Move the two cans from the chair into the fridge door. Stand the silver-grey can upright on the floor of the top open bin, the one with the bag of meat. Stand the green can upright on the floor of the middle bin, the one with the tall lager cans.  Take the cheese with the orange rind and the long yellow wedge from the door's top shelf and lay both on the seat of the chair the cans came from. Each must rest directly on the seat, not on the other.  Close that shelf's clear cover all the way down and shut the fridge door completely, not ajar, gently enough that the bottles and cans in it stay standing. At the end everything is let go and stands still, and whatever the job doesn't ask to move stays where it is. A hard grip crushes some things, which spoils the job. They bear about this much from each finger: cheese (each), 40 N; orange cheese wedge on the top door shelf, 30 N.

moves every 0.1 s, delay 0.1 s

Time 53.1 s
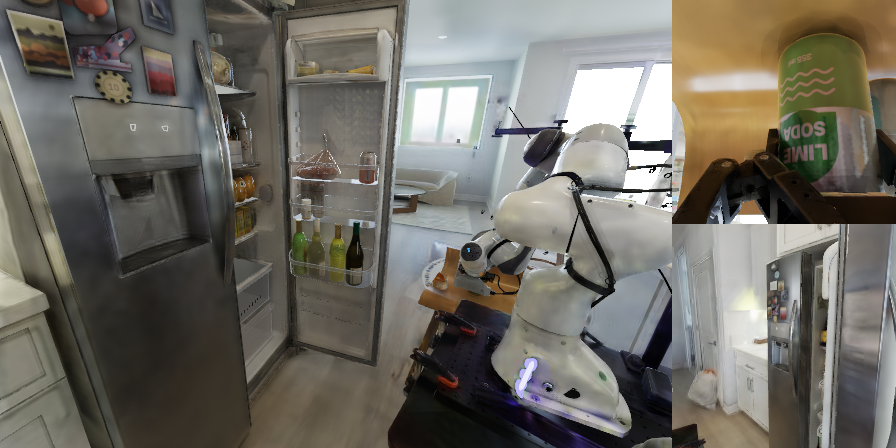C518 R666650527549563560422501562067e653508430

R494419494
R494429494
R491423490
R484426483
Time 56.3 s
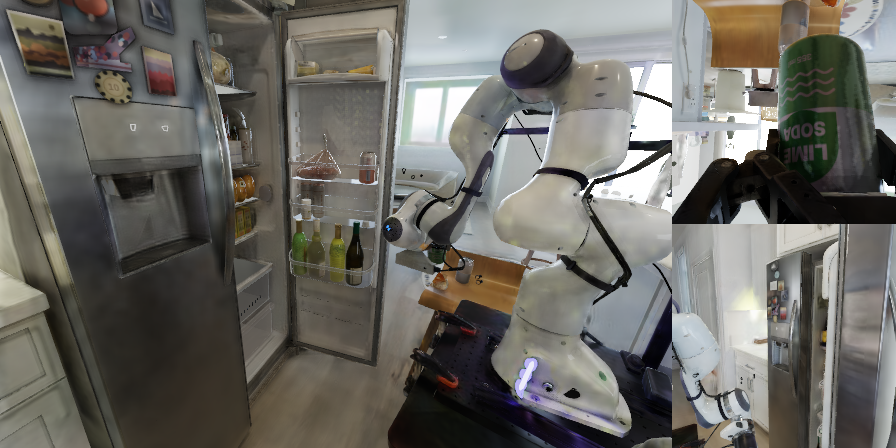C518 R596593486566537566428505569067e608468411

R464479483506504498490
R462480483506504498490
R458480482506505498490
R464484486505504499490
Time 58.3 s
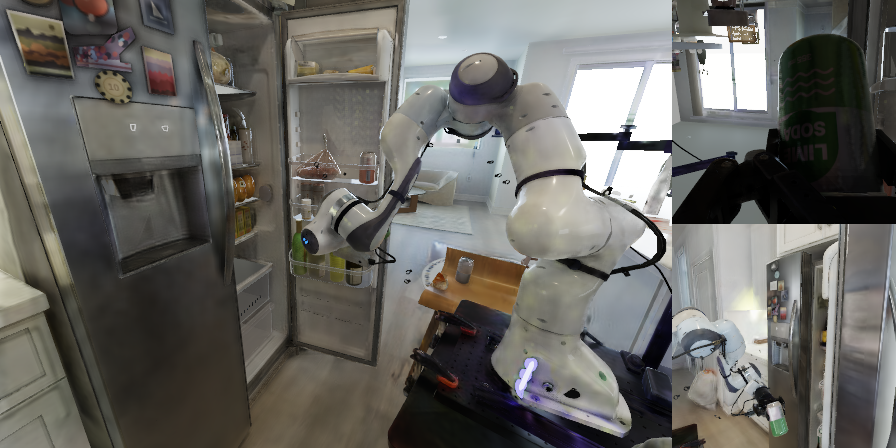C518 R537568479561506579421498561067e577480417

R465478518505496496490
R464476520506494495490
R459472524507493494490e482504492
R465476520506494495490e484503491
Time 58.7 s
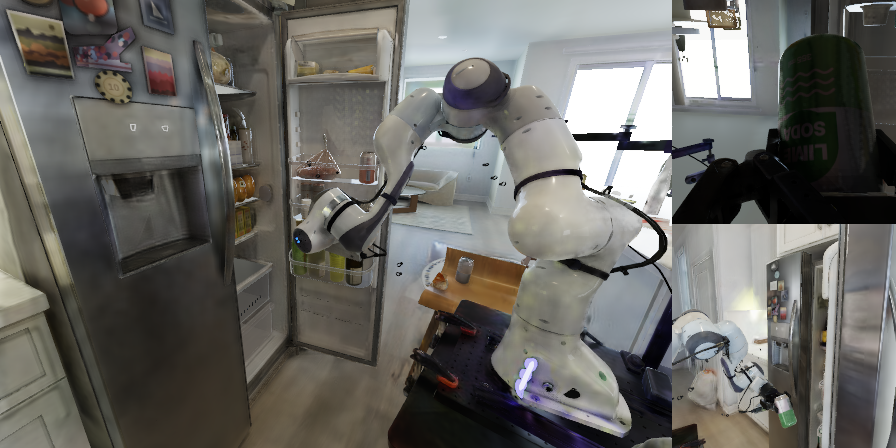C518 R529563485555500583417498555067e574482417

R463475520506494496490
R460474522506493496490
R456472526506492496490
R462477522505493496490
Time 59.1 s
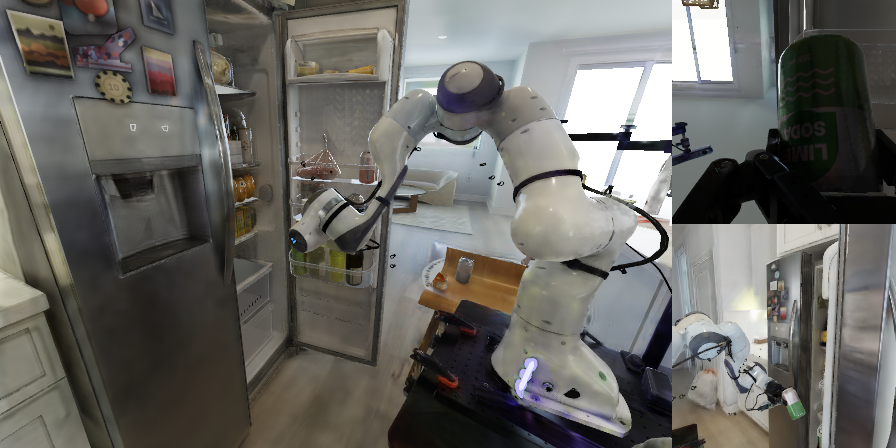C518 R520558491549492587413499549067e571484417

R461478523504493496490
R459478524504492496490
R458476524505491496490
R463478521504493497490
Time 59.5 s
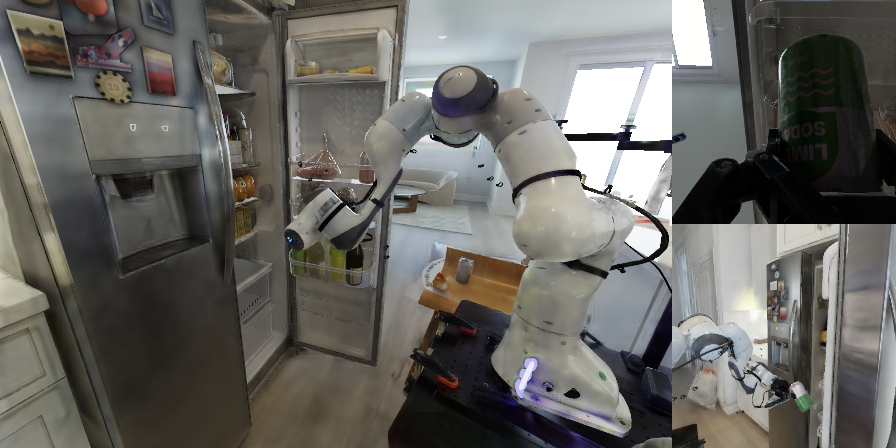C518 R511553497542486589410500543067e569486417

R466480518504494498490
R469482516503494498490
R471484514503495498490e489500491
R474485513502495498490e490499491
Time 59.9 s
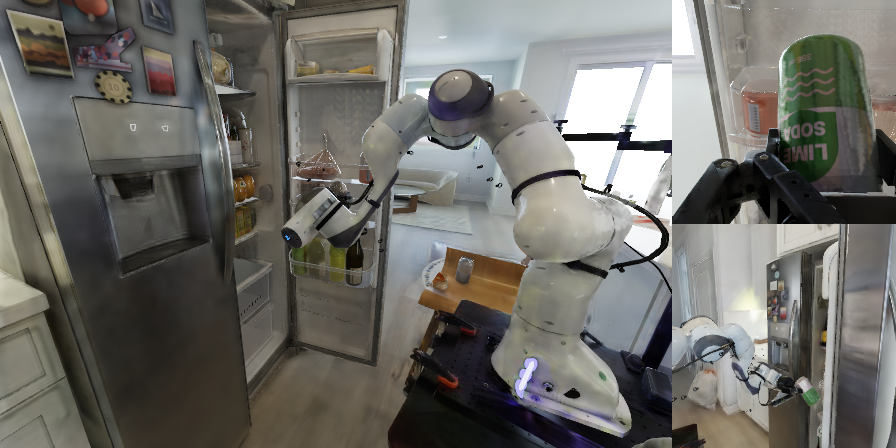C518 R505549501538482591408500538067e568487417

R476485511502496498490
R477485509502496498490
R481486507501497499490
R482487507501497499490
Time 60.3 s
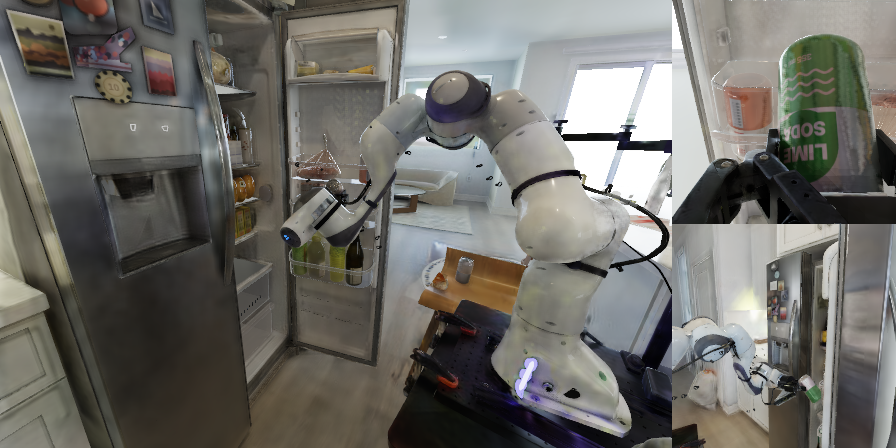C518 R502548503535480591407500536067e566487416

R481487508501497499490
R480487508501496498490
R481488508501497498490
R484489506501497499490
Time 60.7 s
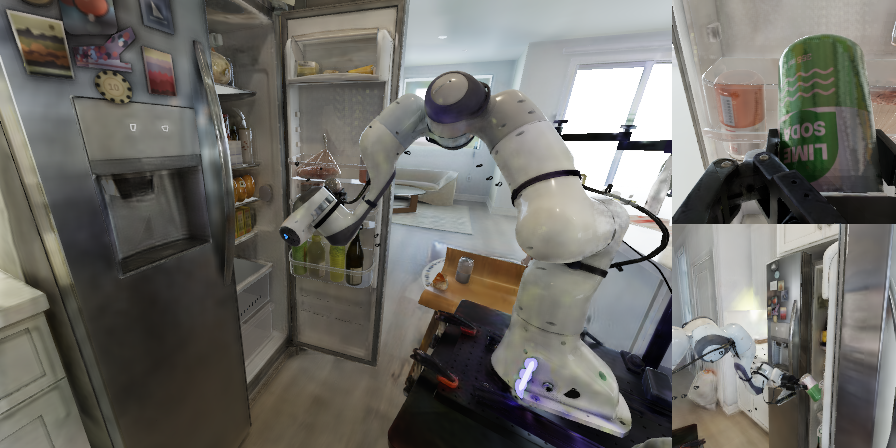C518 R500547504534479592406501535067e566487416

R485490504
R486490504
R486490503
R487490503
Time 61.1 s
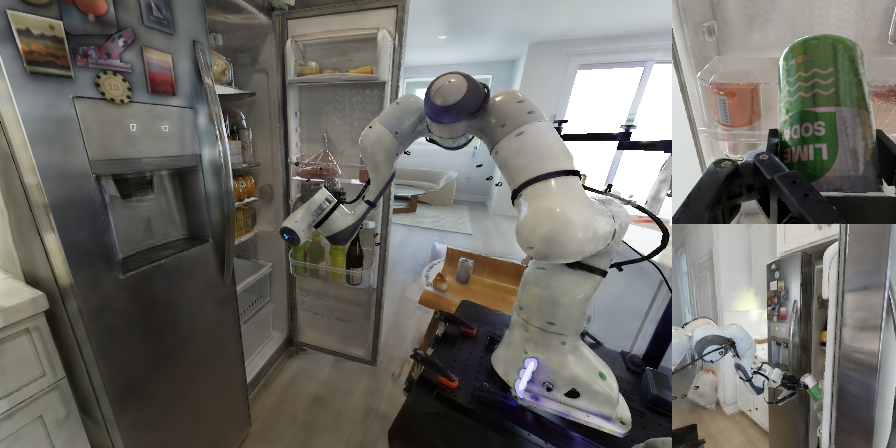C518 R499547505533479592406501534067e566488416

R489491502
R493493501
R497495501
R500497501
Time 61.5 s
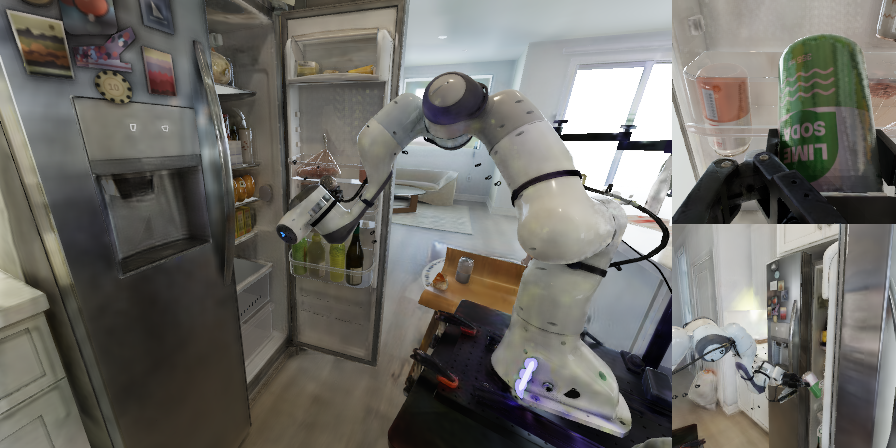C518 R496545505532479592406501533067e565488415

R502498501
R502499500
R502499499
R501499499
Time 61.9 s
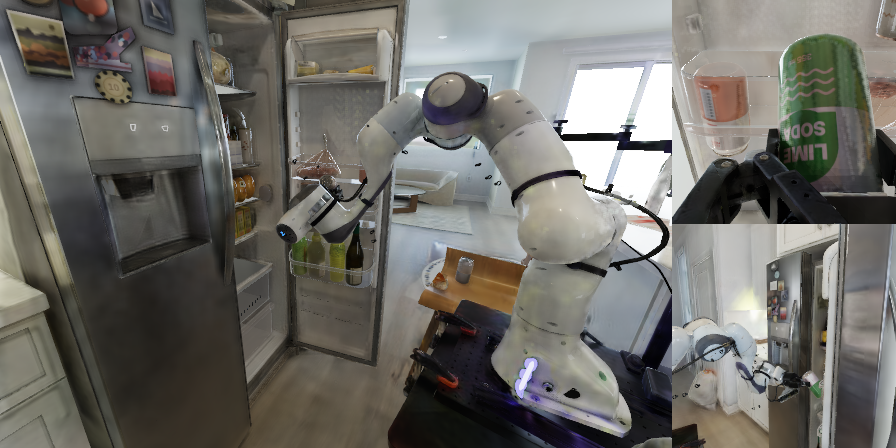C518 R496545506532478592406501533067e565488415

R501499498
R501499498
R502500498
R502500498
R502501499
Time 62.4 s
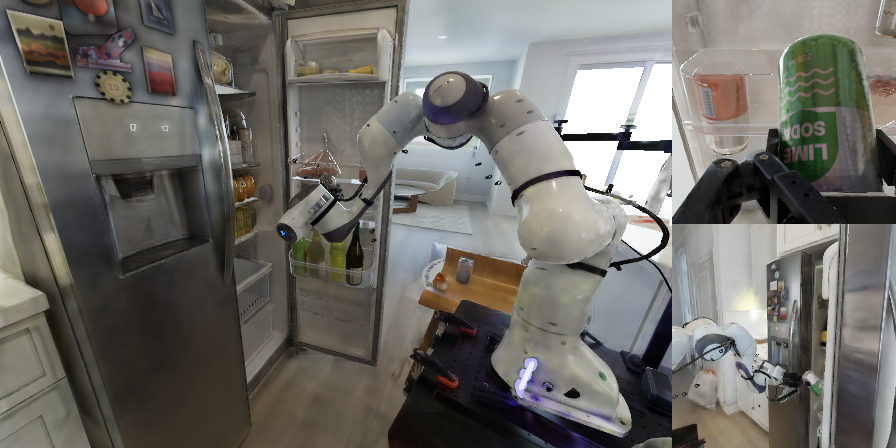C518 R496544506532478592406501533067e565487415

hold
hold
hold
hold
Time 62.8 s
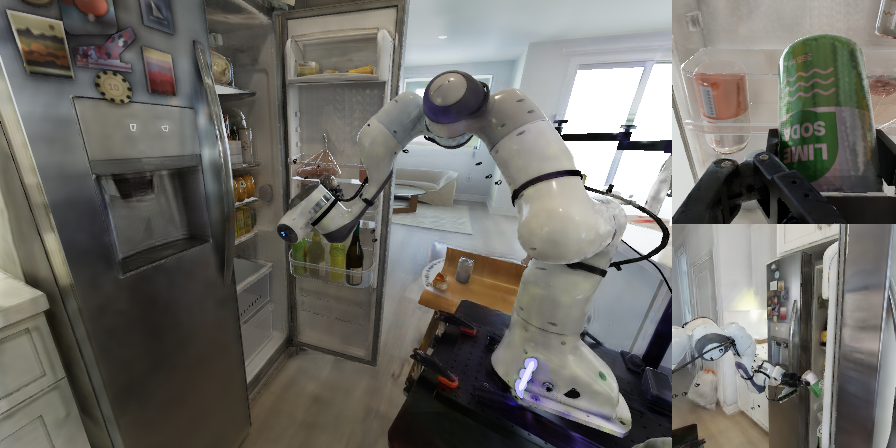C518 R496544506531478592405502533067e565487415

hold
R502503508500501500490
R503505516501502500490
R505509526502502499490
R506512534504502499490
R506517538505501499490
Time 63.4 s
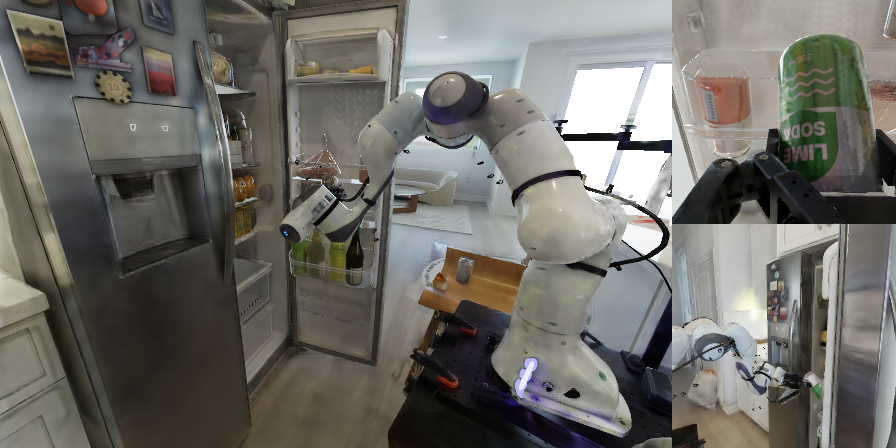C518 R499544510532476592406503534067e565488416

R506522540506501499490
R505525539505501500490
R505527539505501501490
R504528537504501502490
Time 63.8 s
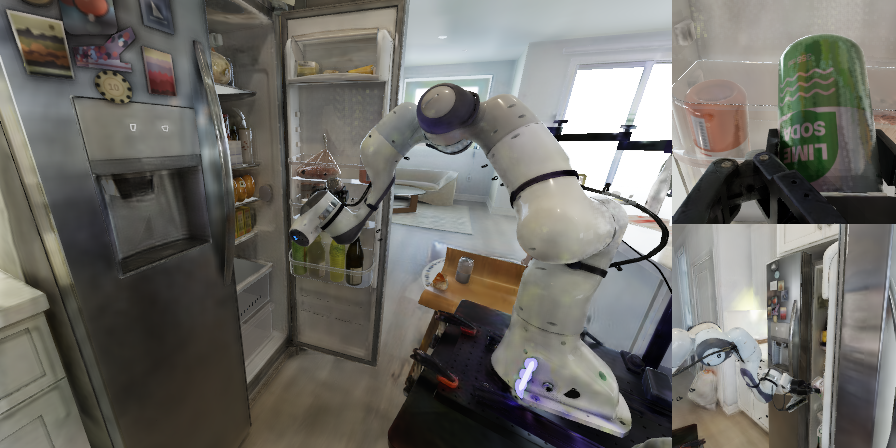C518 R503549521532471590406504534067e565493421

R504528537503501502490
R504528535500501503490
R503528533498500504490
R502525529492500506490e501513509
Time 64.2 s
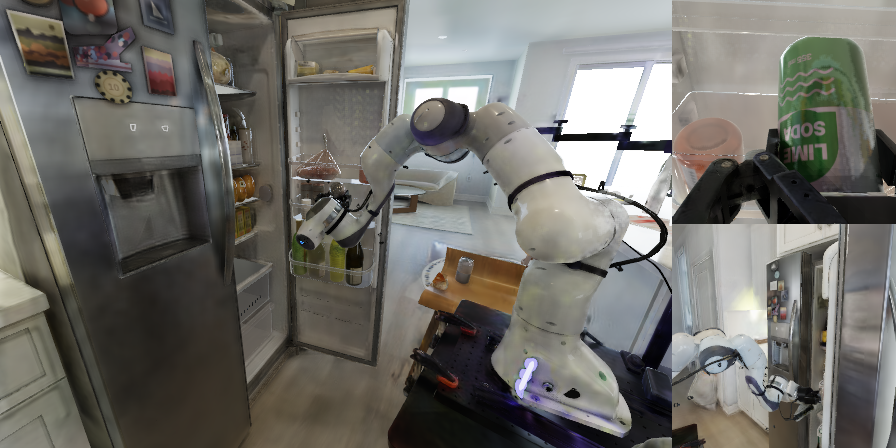C518 R506555531532472591406504534067e566498424

R501523525486501508490e506503506
R501520519482501510490
R502516514479502510490
R502512510478503510490
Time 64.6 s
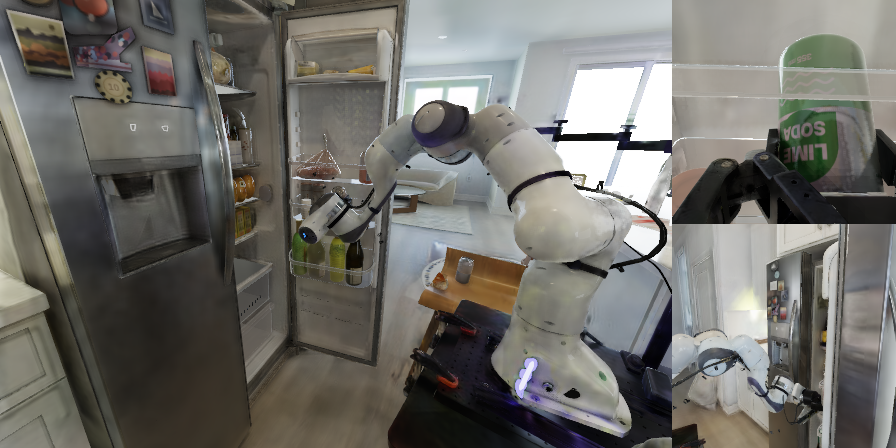C518 R507561538532488594405503532067e569497426

R502510507477503510490
R502511506477502509490
R502513506476502509490
R503515506476502509490
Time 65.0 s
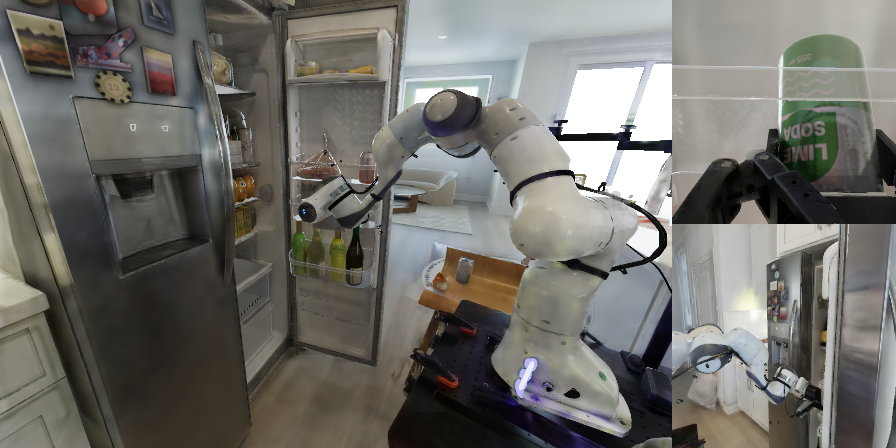C518 R508563540532512594405502532067e574492426

R503516506476502509490
R502517507476502509490
R501518507476502510490
R500519507478503509490
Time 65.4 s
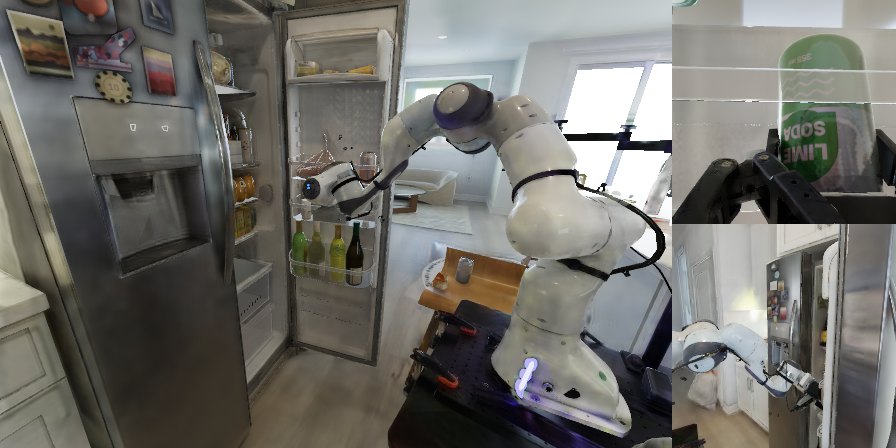C518 R509567542530536588405502532067e580490427

R500518506481503508490
R499518505483503507490e505509508
R497516504487502506490
R496516504488502506490
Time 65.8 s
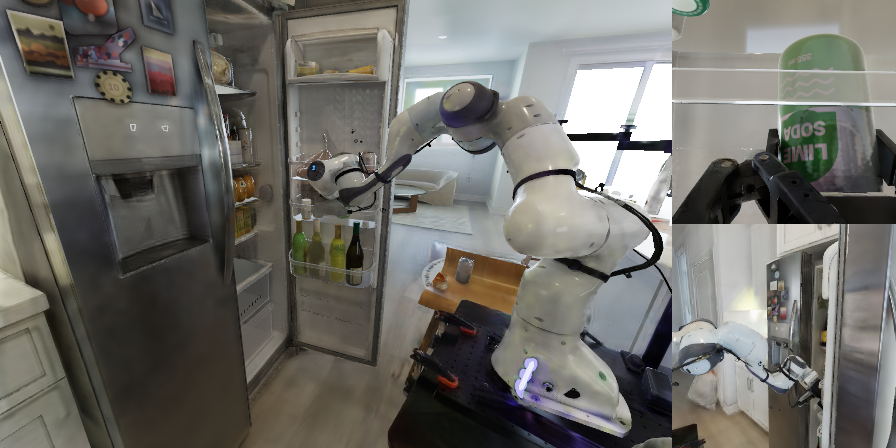C518 R510570543528551581405502532067e583489429

R497517504488502505490
R498517504489503505490
R497516505490503505490
R496516505490503505490
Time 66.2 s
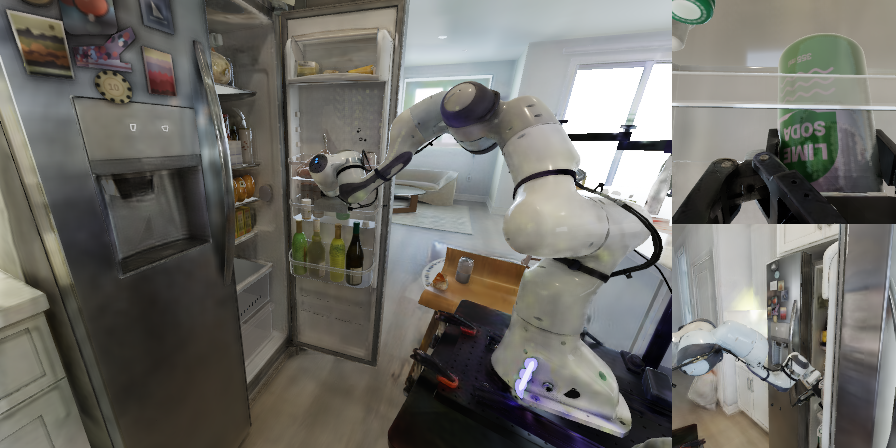C518 R510571543527557577405502532067e585489429

R496515504492502504490
R496514504494502503490
R496513504495502503490
R496513503495503503490
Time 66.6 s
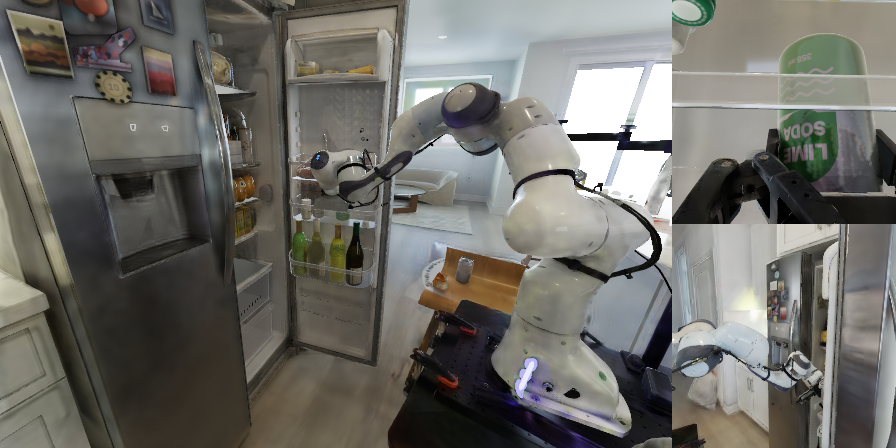C518 R510572543526560576405502531067e585490430

R496512503495503503490
R497510504496502502490
R498507503498502501490
R500504502
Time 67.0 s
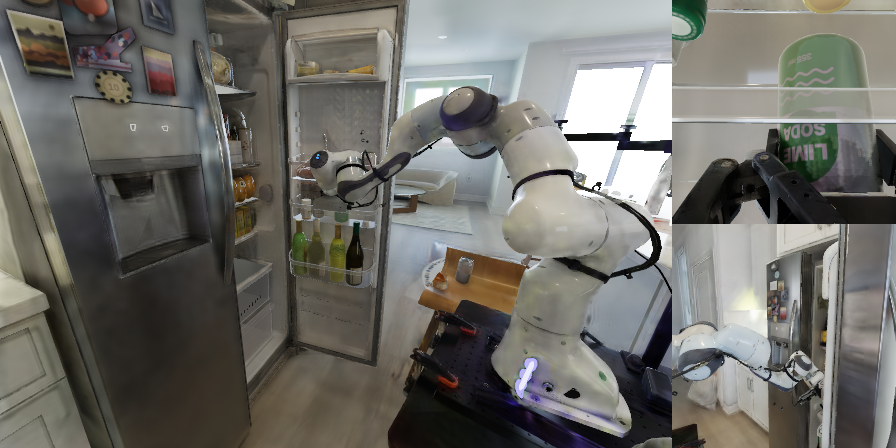C518 R509575544526564573405501532067e585492431

hold
R501500498
R502500497
R502500497
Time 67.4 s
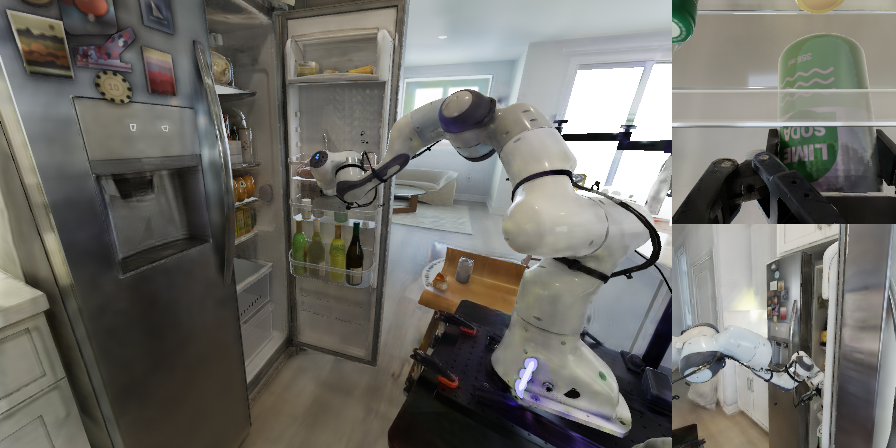C518 R509575545526564572406501533067e585494432

R502500498
R501500498
R501500498
hold
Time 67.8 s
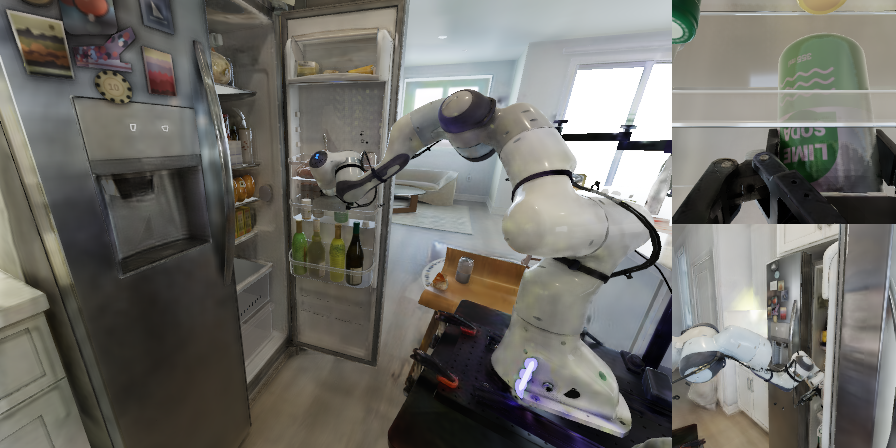C518 R509575544526564572406501533067e585494432

hold
hold
hold
R501500499500500500521
R501500499500500500521
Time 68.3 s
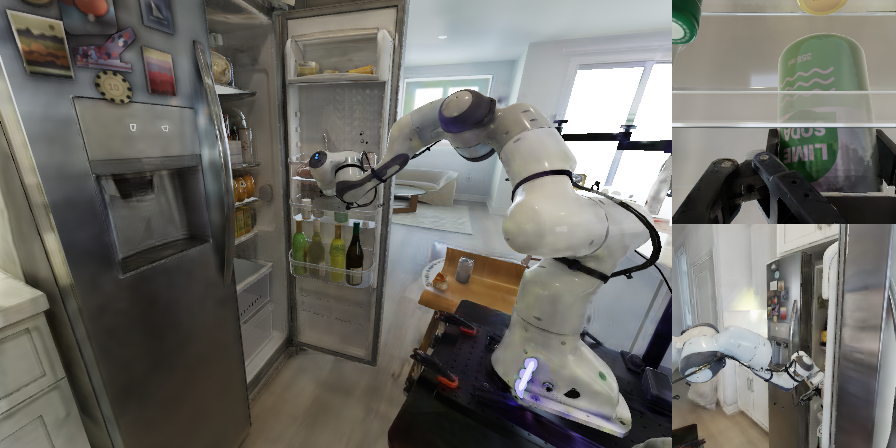C518 R509575544527564572406501534067e584494432

R501500499500500500521
R501500499500500500514
R501500499500500500505
hold
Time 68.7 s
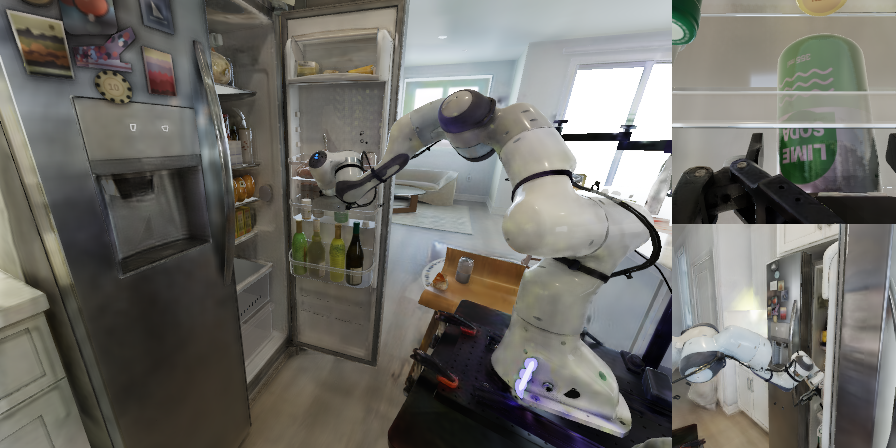C518 R509575544527564572406501533088e584493432

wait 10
R497494494
R494488487
R490479476
R487471466
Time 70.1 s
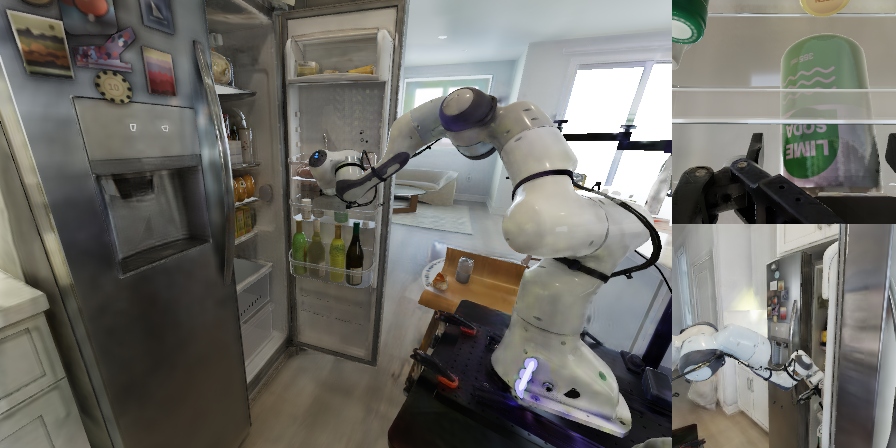C518 R508573542526564572406501533088e585491430

R487462456
R488456449
R489450444
R491447441
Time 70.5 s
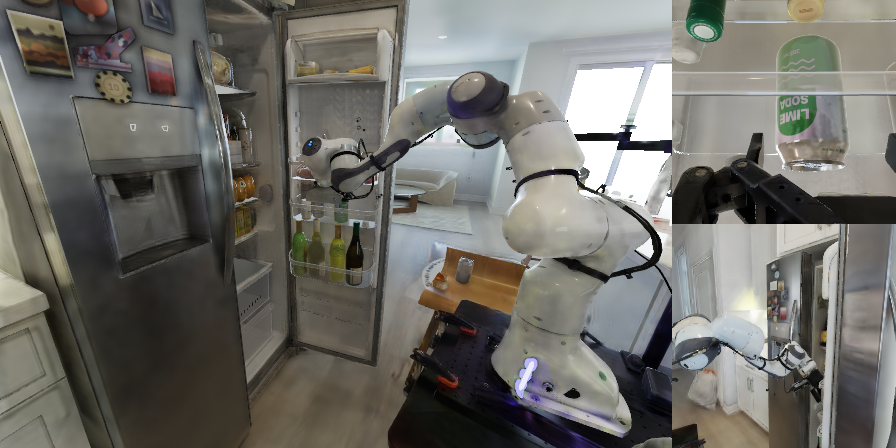C518 R503562529526565572406501533088e585483423

R495443447502500499500e506459456
R499439454e507462454
R505433467503499498500
R507428476504498498500
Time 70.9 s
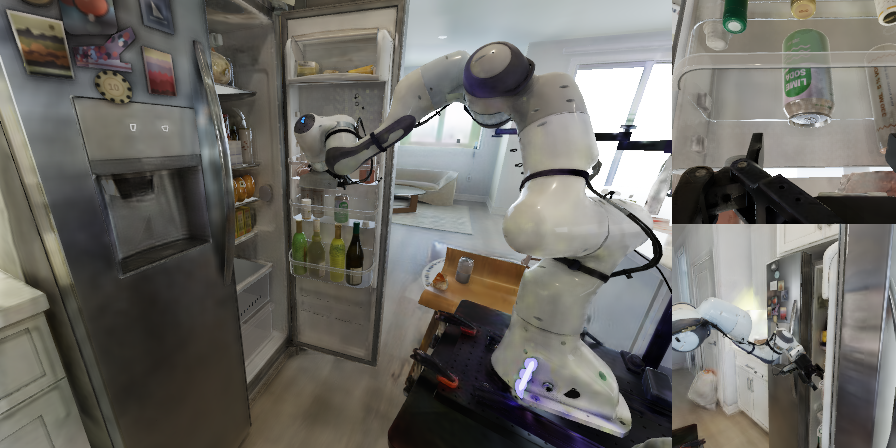C518 R500544514526564572406500534088e586472412

R509423486504497497500
R511422492503497497500
R512421497503497497500
R511420499503497497500
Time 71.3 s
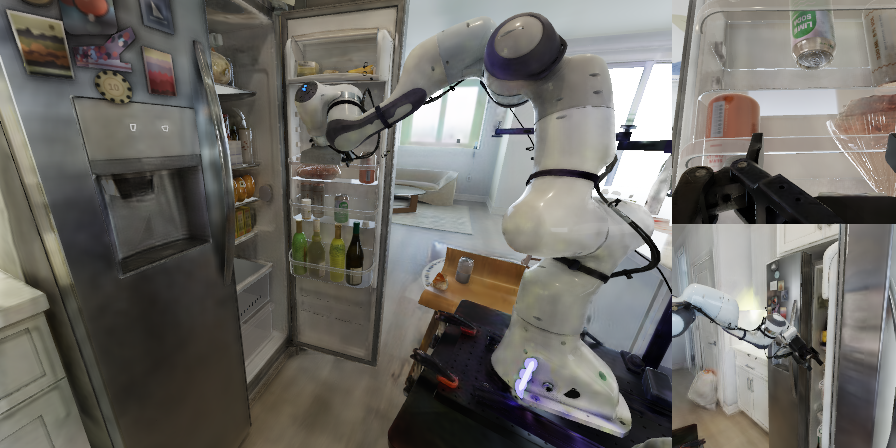C518 R503521510526560576405499533088e589465400

R508419500503496497500
R507418501502496497500
R506418501502496497500
R506419502502497497500
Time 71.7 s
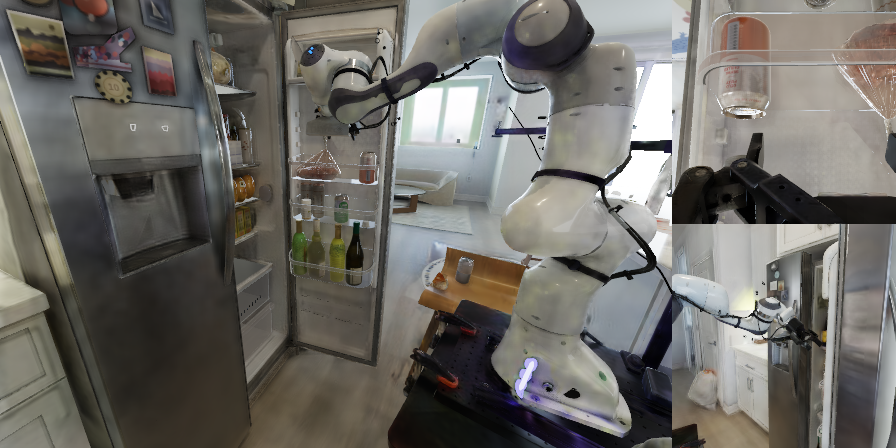C518 R507497510525555579405500530088e591461392

R506420502502497498500
R506421503501497498500e497500497
R506421505501496498500
R507420506501496498500
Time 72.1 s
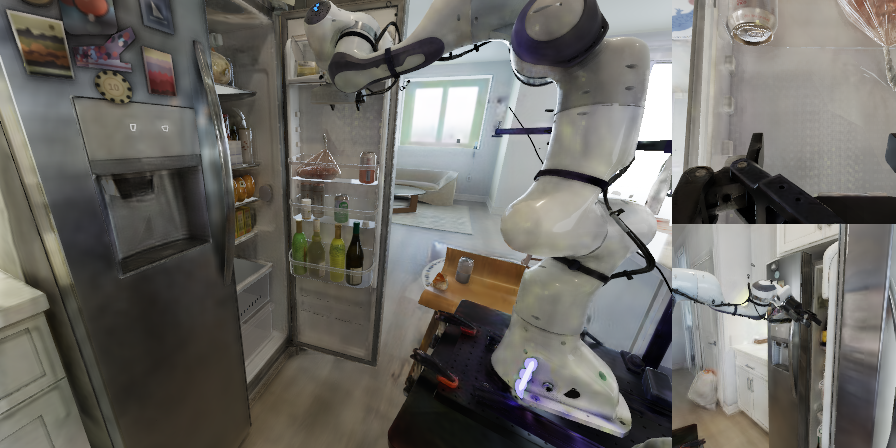C518 R510472509524551582404500529088e592459388

R506422508501497498500
R506424511501497498500
R506426516502497498500
R505429523503497497500
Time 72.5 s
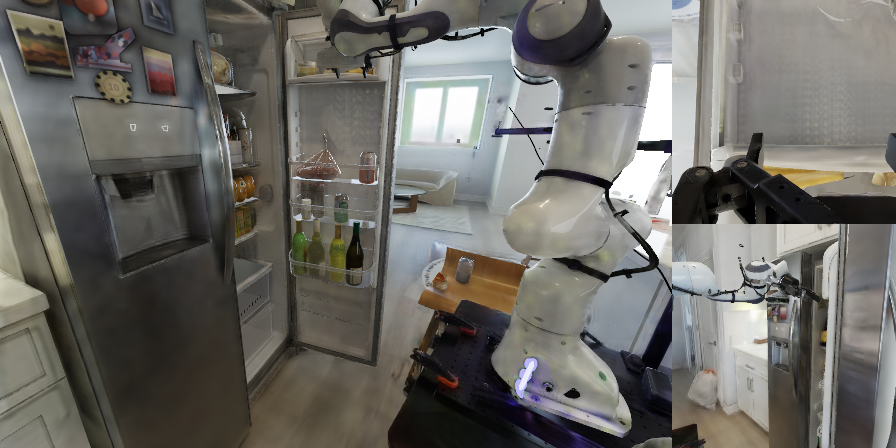C518 R513447507523547585404500526088e590460388

R505440527502498497500
R503452529501498498500
R501469528
R501482527
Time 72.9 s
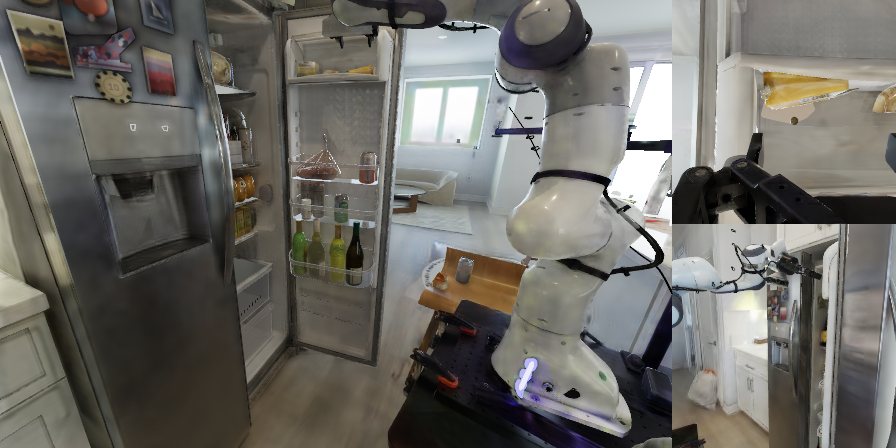C518 R515427509522542588403500525088e586463393

R501495524
R501502521e483514518
R502506519
R502507516
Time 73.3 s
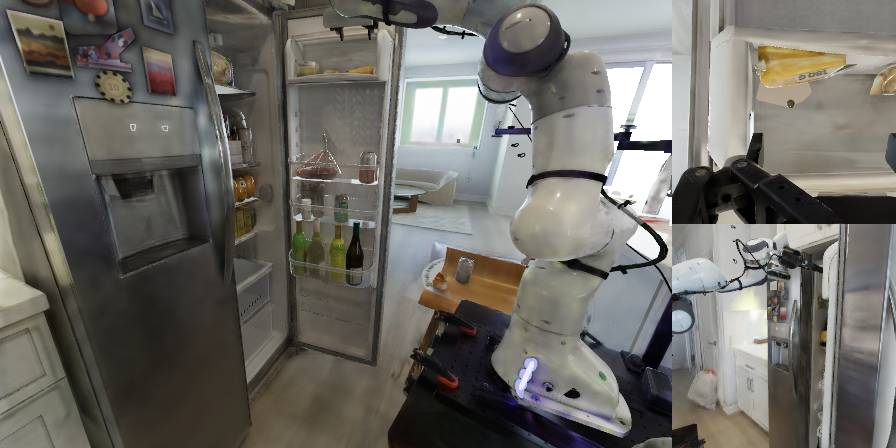C518 R515424512522542588403500524088e582465396

R500508514
R500508513
R501507513
R502504510
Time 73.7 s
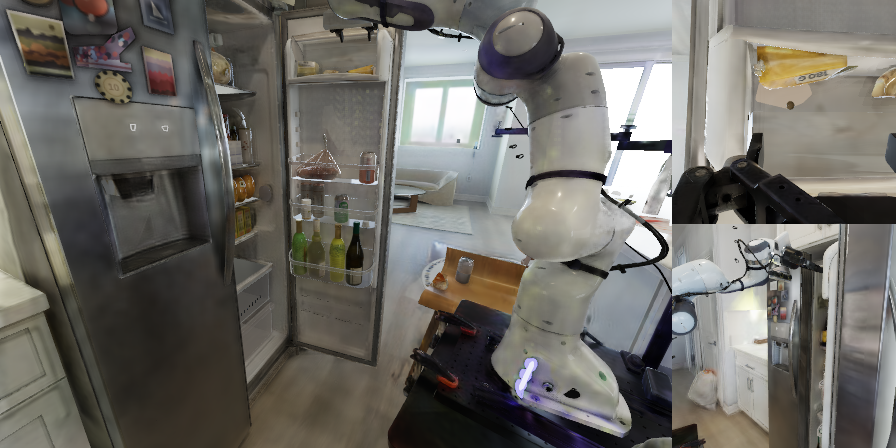C518 R515426514522544587403501524088e580467398

R502500506
R502497501
R501496498
R501497498
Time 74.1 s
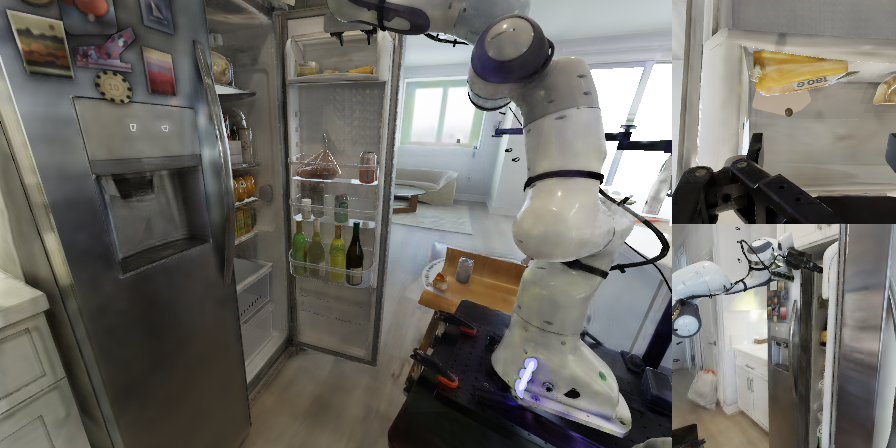C518 R515427516522545587403501524088e579468400

R501498498
hold
hold
hold
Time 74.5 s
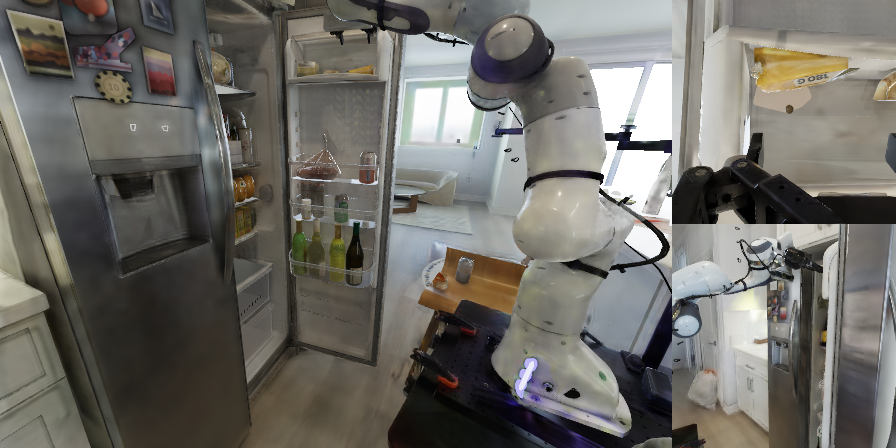C518 R515426515522544587403501524088e579468400

R502505501501501500500
R503509502
R506521506501504500500
R509531509501505500500
R512539513502506501500
R514543517502506501500
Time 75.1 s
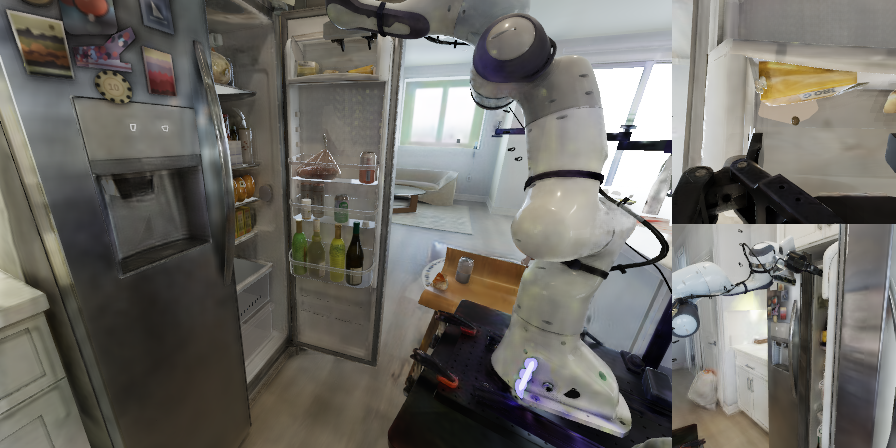C518 R517433518527544586404503529088e581467400

R512533512501504501500
R515525516
R516518521501501502500
R514515526501499503500
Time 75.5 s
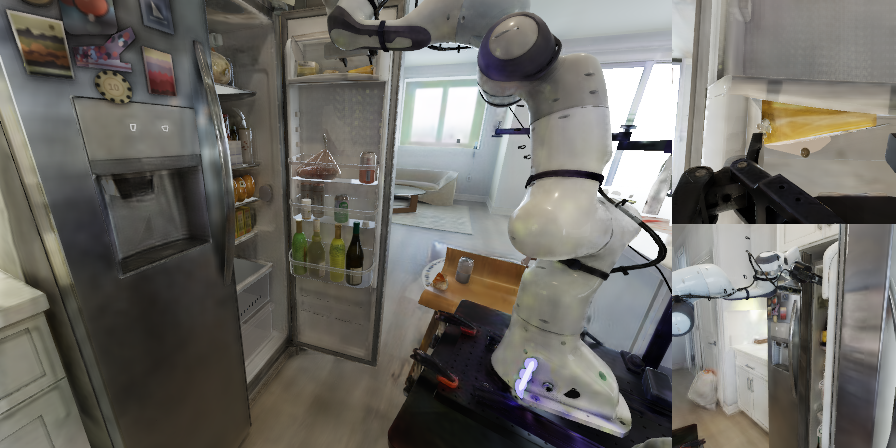C518 R520441524531543585406504533088e584466401

R510514529501497503500
R497510524500493503500
R486506520500491503500
R473502513499488502500
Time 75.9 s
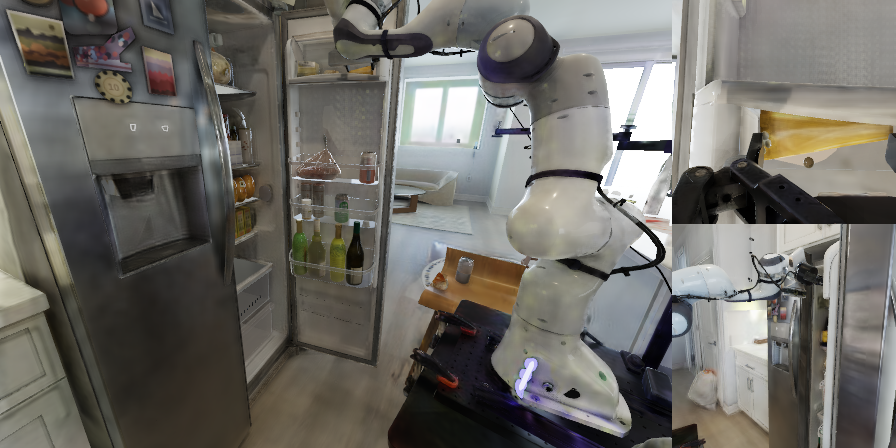C518 R521443531528542586405503530088e585467402

R463499507499486502500
R463499504498487503500
R465500503498490503500
R475501506498493503500
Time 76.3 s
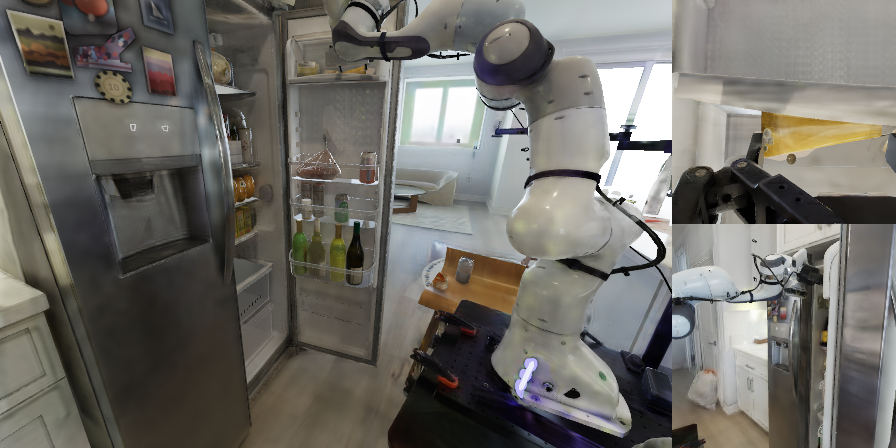C518 R513442531521541589402504521088e584468404

R482502510498495503500
R494505519499496503500
R502507525499496503500
R504507524500496502500
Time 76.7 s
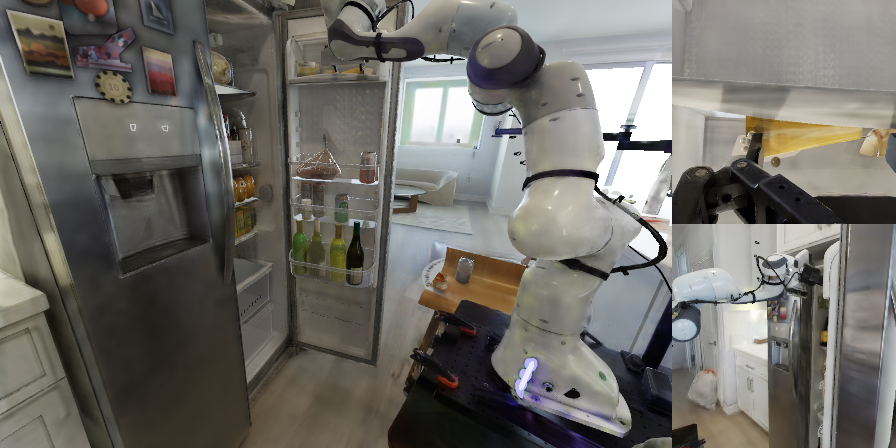C518 R511444533518543589402503519088e582470406

R506504524500496502500
R505502521500496502500
R504500518500496502500
R502500515500496503500
